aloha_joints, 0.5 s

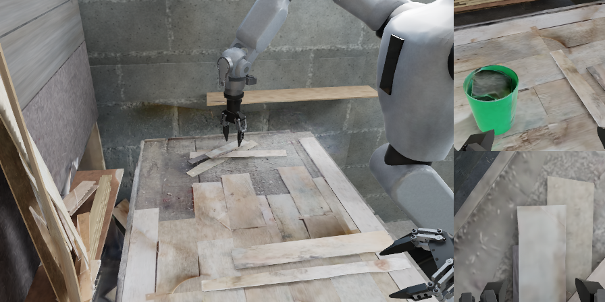R joints 59 65 -138 90 -69 32 14, 483 -297 24, 0 0 -100, -67 74 0, 62. L joints 138 -58 -94 -125 -51 21 34, 276 450 155, 79 -21 -58, -24 -97 3, 90. Camera 581 867 639, -6 -87 -49, -100 6 1
[2.414, -1.021, -1.644, -2.176, -0.889, 0.359, 0.595, 1.00, 1.038, 1.129, -2.410, 1.566, -1.207, 0.558, 0.239, 0.69]

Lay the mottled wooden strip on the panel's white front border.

[2.414, -1.021, -1.644, -2.176, -0.889, 0.359, 0.595, 1.00, 1.018, 1.183, -2.463, 1.553, -1.163, 0.498, 0.250, 0.67]
